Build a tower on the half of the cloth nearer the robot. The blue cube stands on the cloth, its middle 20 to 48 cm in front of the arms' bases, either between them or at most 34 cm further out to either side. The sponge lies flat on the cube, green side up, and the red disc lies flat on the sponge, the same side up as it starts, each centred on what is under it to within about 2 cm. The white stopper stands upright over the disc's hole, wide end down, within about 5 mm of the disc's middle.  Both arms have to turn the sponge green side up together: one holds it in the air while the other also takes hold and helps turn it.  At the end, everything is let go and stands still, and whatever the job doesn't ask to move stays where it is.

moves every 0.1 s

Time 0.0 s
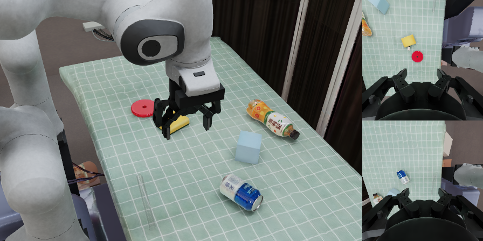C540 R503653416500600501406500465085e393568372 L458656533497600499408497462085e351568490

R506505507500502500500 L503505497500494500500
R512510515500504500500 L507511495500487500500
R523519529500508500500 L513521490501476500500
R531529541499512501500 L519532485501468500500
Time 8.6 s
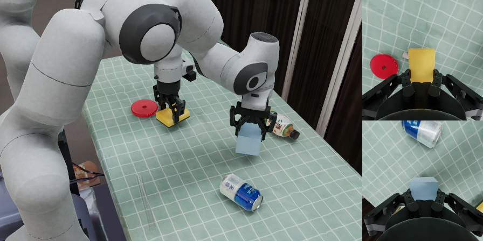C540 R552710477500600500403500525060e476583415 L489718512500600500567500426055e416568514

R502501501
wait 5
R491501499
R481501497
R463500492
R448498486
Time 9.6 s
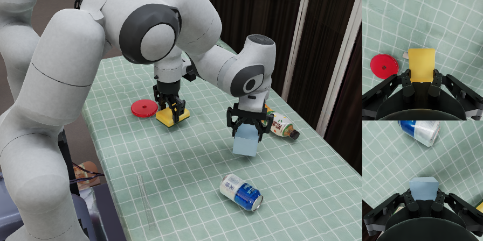C540 R550712478499600500403499524060e476583415 L489718512500600500567500426055e416568514

R431494480
R419489475
R412487472
R409486471499502498490
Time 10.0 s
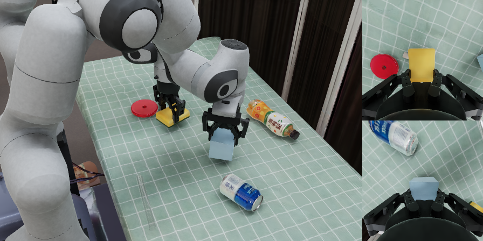C540 R531713475498600501403498523060e468576412 L489718512500600500567500426055e416568514

R416487472499502498490
R424489473499502498490
R446499478499503498490
R464510483499503498490
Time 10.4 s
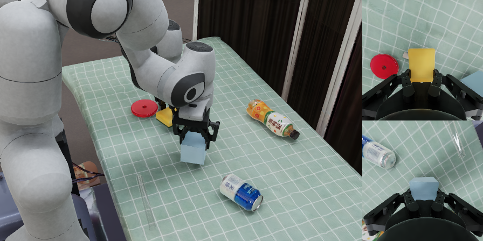C540 R509712469499600501403499523060e455568408 L489718512500600500567500426055e416568514

R480514488
R490515492
R495513495
R498513496
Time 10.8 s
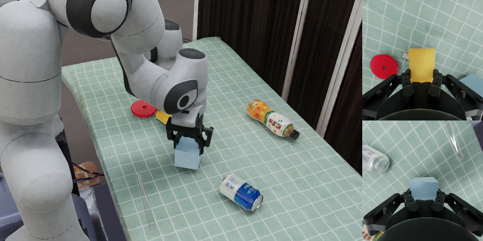C540 R505716467499600501403498524060e455568408 L489718512500600500567500426055e416568514

R498513496
R498513496
R498510496
R499506496
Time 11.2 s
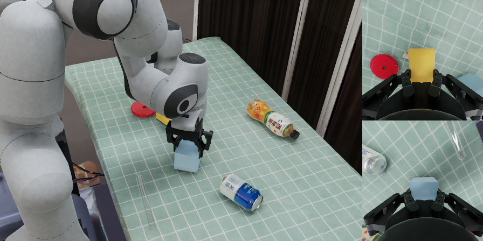C540 R505718467498600502403498525060e457569409 L490718512500600500567500426055e416568514

R499504497
R500502497
R500502497
R500502497
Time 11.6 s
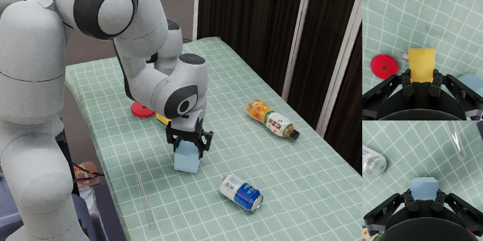C540 R505719467498600502403498525060e457570410 L490718512500600500567499426055e416568514

R499502497
R498501498
R499501498
R499501498
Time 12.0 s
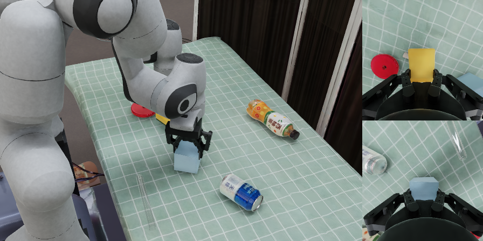C540 R505719466500600500403500525060e457570410 L489718512500600500567500426055e416568514

R499501498
hold
hold
hold
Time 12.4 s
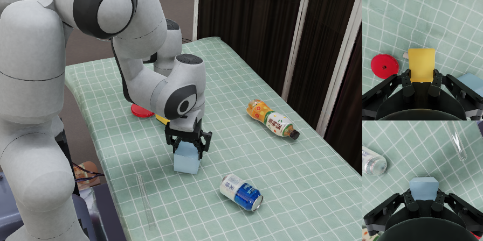C540 R505719466500600500403500525060e457570410 L489718512500600500567500426055e416568514

hold
R500499500500500500525 L501492496496502499490
R500499500500500500525 L502484492492504497490
R500499500500500500525 L503469485485508493490
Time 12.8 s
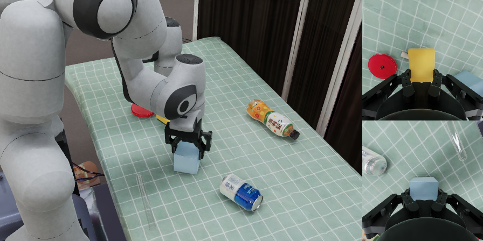C540 R505719466500600500403500525075e457570410 L490716510502600494565494425055e414567513

R500499500500500500516 L503457482480511490490
R500489500 L501448481478513487490
R500489500 L499454484482512489490e460486461
R500478500 L500445477478514486490e457488455
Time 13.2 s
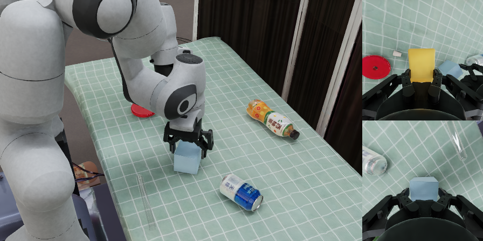C540 R505719466500600500403500525085e456569410 L491704505512596473556471422055e405563505

R500461500506502503500 L503437471475516483490
R500445500511504506500 L506431468472517480490
R499442498519506510500 L509427468471516477490
R498453494517505508500 L509447478479511483490
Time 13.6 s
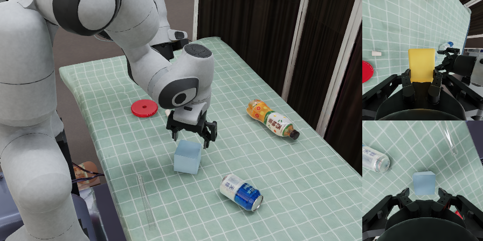C540 R506710468496599510405493530085e451566405 L491688497521583449537445425055e394561495

R497460493522506510500 L509448478479510482490
R494465496526508514500 L510445473476510480490
R495465500531509518500 L510437467472512476490
R498462502533509520500 L511436470473511476490
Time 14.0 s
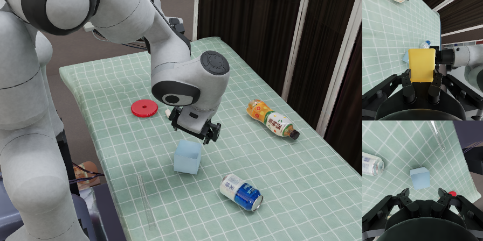C540 R506699466484592537411470535085e444563399 L493670490532561427513421440055e388561492

R502458504535509520500 L510438472475509477490
R505455508536509521500 L509449476480507481490
R507453511537509521500 L508459480484505484490
R508453513538509521500 L506473486489504490490
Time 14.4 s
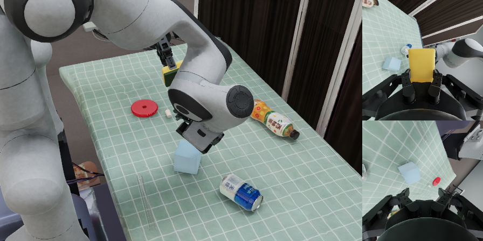C540 R506689464470570565426440530085e445562394 L495657484536540416493411455055e386561492

R510454514538509522500 L505483491493503495490
R512456514537507523500 L504489494495502498490
R514459514537507523500 L504491495496501498490
R517460514537506523500 L504492495496501499490
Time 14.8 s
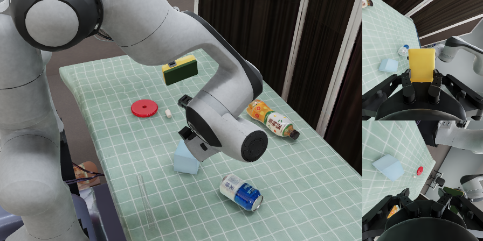C540 R505678465462541583445418515085e451564392 L495655483537537415491410457055e386561492

R519460513538505523500 L504492495497501499490
R520459511538504523500 L504494497
R522458510538504524500 L503496498
R522459511536504522500 L503498499
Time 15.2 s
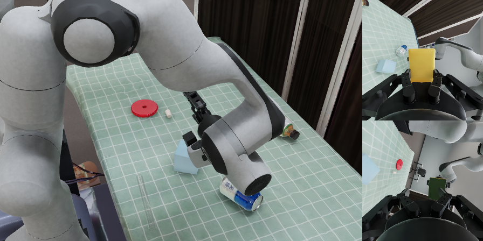C540 R505668466458502591471405489085e465569392 L495653482536535414489410459055e386561492

R520460513533503520500
R516464520526503514500
R511466526520503509500
R511472522514503504500
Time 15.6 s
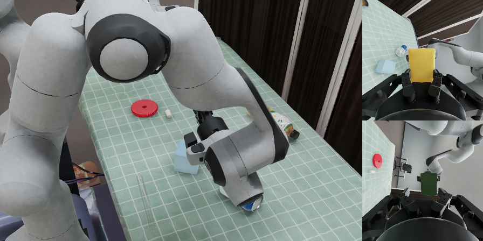C540 R506662469461474588489406467085e476577392 L496653482536535414489410459055e386561492

R511475515510503501500
R514478509508504500500
R516480506507505499500
R515481505507505499500
